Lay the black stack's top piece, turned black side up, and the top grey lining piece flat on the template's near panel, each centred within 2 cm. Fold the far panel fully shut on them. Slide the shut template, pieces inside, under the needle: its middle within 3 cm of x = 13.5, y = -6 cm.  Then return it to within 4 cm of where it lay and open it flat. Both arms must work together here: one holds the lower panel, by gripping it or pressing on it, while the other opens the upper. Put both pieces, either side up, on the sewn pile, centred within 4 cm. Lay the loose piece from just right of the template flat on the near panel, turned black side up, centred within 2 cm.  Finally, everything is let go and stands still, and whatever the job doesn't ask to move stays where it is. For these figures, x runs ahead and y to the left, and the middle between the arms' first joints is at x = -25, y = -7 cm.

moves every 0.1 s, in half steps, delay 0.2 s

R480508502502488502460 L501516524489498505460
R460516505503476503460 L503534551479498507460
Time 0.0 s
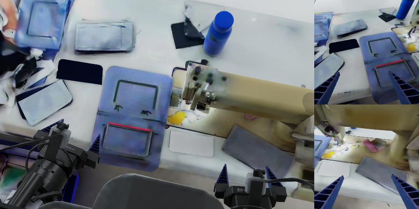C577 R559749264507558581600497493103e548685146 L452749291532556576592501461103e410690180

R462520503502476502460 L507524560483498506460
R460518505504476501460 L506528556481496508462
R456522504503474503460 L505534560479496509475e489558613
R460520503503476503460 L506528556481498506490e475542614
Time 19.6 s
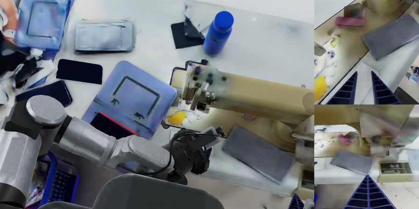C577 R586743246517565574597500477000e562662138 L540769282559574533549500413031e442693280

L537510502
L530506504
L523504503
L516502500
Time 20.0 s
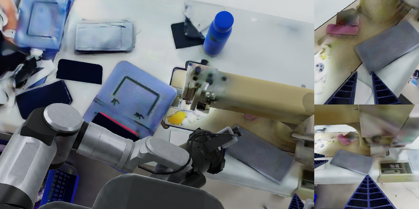C577 R586743246517565574597500477000e562662138 L549771282559574533549500413031e450695277

L510506500
L504510499
L504512499
L503512497
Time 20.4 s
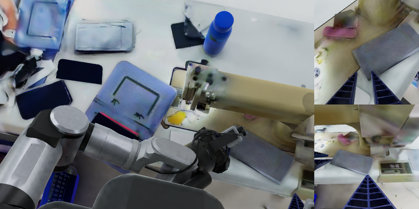C577 R586743246517565574597500477000e562662138 L552772282559574533549500413031e453696276

L503510497
L503512497
L504508499
hold
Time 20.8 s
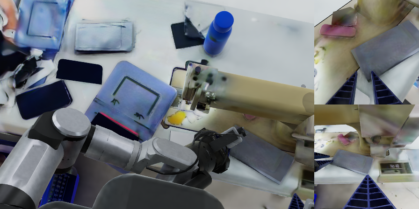C577 R586743246517565574597500477000e562662138 L552775282559574533549500413031e453696275

hold
hold
hold
hold
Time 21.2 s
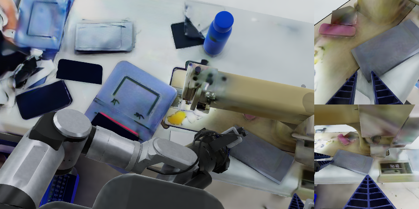C577 R586743246517565574597500477000e562662138 L552776282559574533549500413031e454697274

hold
hold
L500502500500500498469
L498502500500500498468
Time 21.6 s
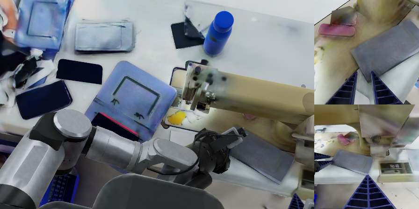C577 R586743246517565574597500477000e562662138 L553776282559574533549500413031e454697274

L496502501500500500483
L498502502500500500491
L498500500500500500491
L498500500500500500491
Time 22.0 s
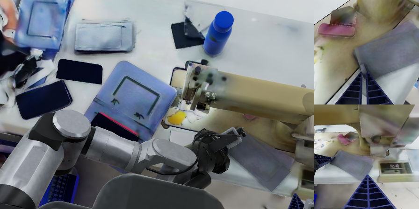C577 R586743246517565574597500477000e562662138 L553776282560573533549499413010e453697274

hold
hold
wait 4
L490468490497500497491
L480436482492500492491
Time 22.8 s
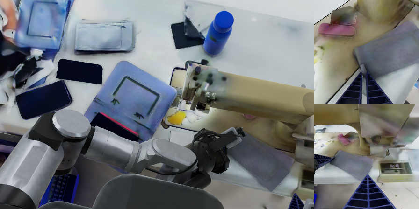C577 R586743246517565574597500477000e562662138 L552776282560573533549499413009e452697275

L472420484487500487491
L462418488487500487491
L447418500486500485491
L438416506486502483491e392472520
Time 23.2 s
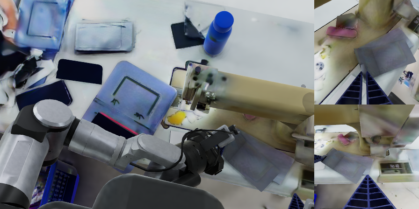C577 R586743246517565574597500477000e562662138 L547764280564571529549491413009e442694279

L426426510487502487491e385468509
L426432507487502487491
L427458504492504492491
L430482499497506497491
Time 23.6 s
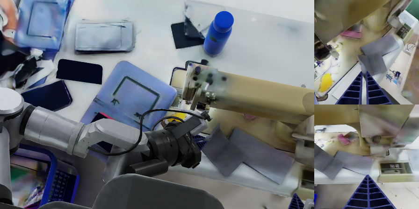C577 R586743246517565574597500477000e562662138 L532748282571567521547477415009e421687283

L433490495
L431496495498504498491
L431498495500506498491
L428500500500506502491
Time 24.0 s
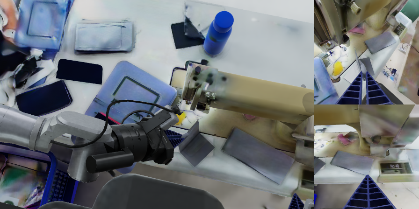C577 R586743246517565574597500477000e562662138 L517744282574565517544473414009e404678282

L458498497
L459500499500504500491e462478478
L442498497e450466468
L427500502498502500491
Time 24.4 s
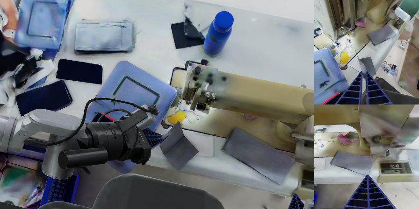C577 R586743246517565574597500477000e562662138 L505744282575565515540474412009e393670278

L458498497
L457500499500504502491
L442498497500506500491
L427502502500504500491
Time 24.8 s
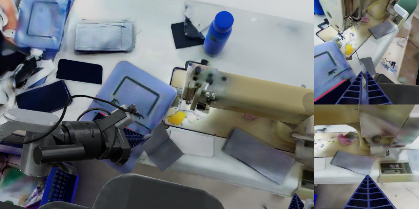C577 R586743246517565574597500477000e562662138 L494743282575565512538473412009e385662273

L455502502
L455506502
L441506501500502500491
L428512506
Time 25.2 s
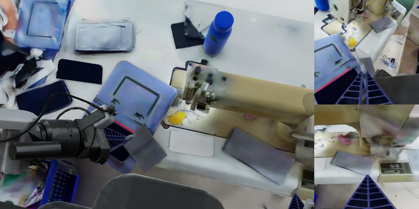C577 R586743246517565574597500477000e562662138 L482743282576564510535473411009e380653268

L438522514500496502491
L443536521500488502491
L446540523500486502491
L450544524500484500491
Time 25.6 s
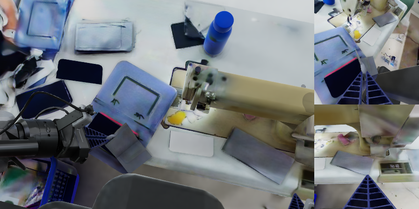C577 R586743246517565574597500477000e562662138 L470746283575565511537473411009e376649263

L455548529502480500491
L455552527500478502491
L457554526500476502491
L459552526503474503491
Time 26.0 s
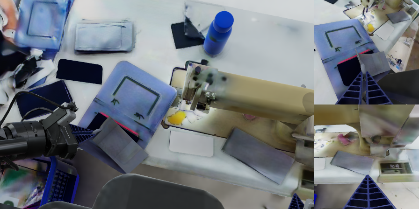C577 R586743246517565574597500477000e562662138 L459756288573565521548474416009e373656255

L464546521501478504491
L471538517500484502491
L477534517502488502491
L480528513502490502491
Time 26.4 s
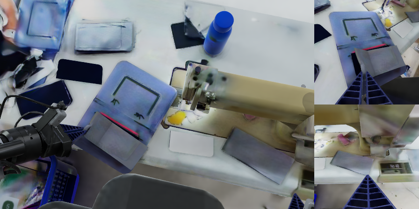C577 R586743246517565574597500477000e562662138 L452766292567566533561475425009e371665247

L484522512500494500491
L492512508
L495510507
L495510505
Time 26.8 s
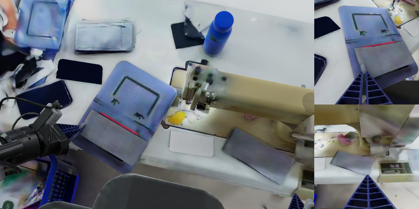C577 R586743246517565574597500477000e562662138 L448771294565566537565476428009e372669244

L493512506
L495510505
L497510505
L497510505
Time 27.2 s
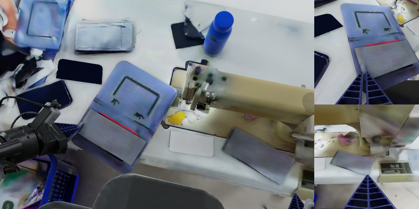C577 R586743246517565574597500477000e562662138 L447773295565566537565476428009e373670245

L497510505
L497506505
hold
hold
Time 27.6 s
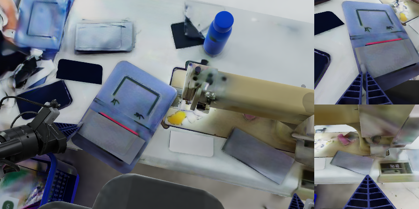C577 R586743246517565574597500477000e562662138 L446775296565566537565476428009e373671246

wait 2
R474508514502496502540 L502496500502498500540
R449516528505492503540 L502492500502498500540
R436518533508490506540 L502490500500500500540
R457512520505492505540 L500492502500500500540
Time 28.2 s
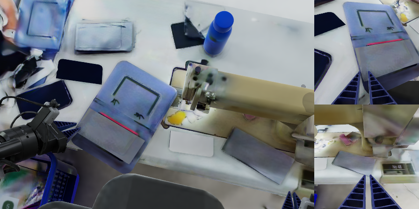C577 R583744248516564575598501479020e561664139 L446775296565566538566476428028e373671245

R459514519503492503540 L503490495500498502535
R447518528505490503538 L508484488501498504520
R438520533507490505522 L513478487501498504506
R459514519505494505509 L510484492
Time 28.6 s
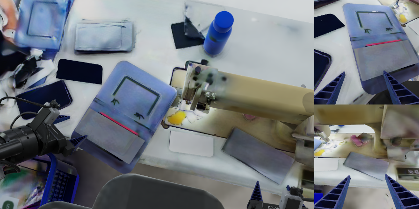C577 R572747253509561579599505486082e560671140 L446773295564567538566477429084e372671243

R459514519503494505500 L522494479504498507500
R445518527505490505500 L533498464507496513500
R438518533505488505500 L543494455507494511500
R459514519503494503500 L525494474504496507500
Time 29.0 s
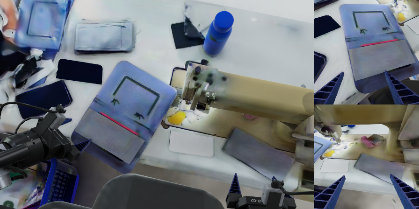C577 R562750259502558581599508492097e558677143 L450771292559569541568483429087e372672237

R460514521505494503500 L528496471504496507500
R445518527505490505500 L534500461507496515500
R437518531505488505500 L546498449505494513500
R460512521505492503500 L530498469504496509500
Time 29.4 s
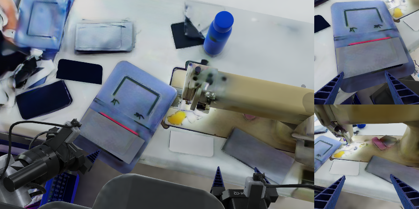C577 R551753264495555583599512498097e556684146 L456771284552572545572492431087e375681223

R458514522505494503500 L530500469502496508500
R445518527505492503500 L532504462505496513500
R437520531506490507500 L543502453505494513500
R459514519503492503500 L527502467502496508500
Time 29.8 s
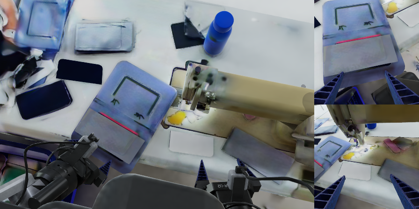C577 R541756270489552585599514505097e555690150 L463771277544575550574502433087e383689210

R457514520503492503500 L520510479500498502500
R445518527505490505500 L513520487503498505500e536514469
R437520531507488505500 L515524484501498506500e540516468
R459514519505492503500 L510516488
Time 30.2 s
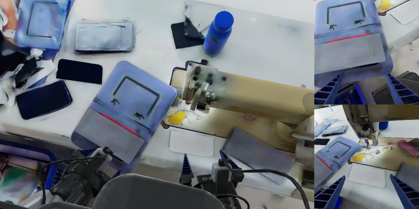C577 R530759275481548586598517512097e554695155 L468773272538576553576508435087e392694201

R459514519503494503500 L503506493
R446518526505490503500
R438518533507488505500
R459514519503492503500
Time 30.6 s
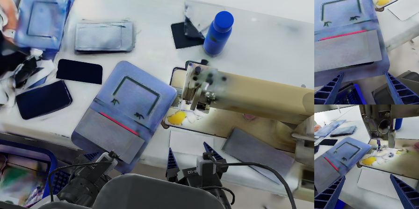C577 R520762280475544586596520518097e553701161 L470775270536576554576509436087e397696197

R463518525503494503500
R455526537503494503500
R452526540503494503500
R471516525
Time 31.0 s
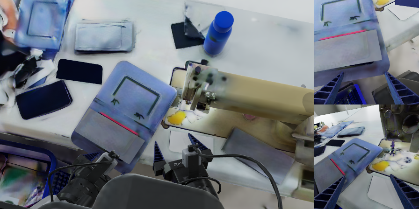C577 R510765286468541586595521525097e552706168 L470775270536576554576509436087e397696197

R482518522
R486520528
R488518527
R493516522
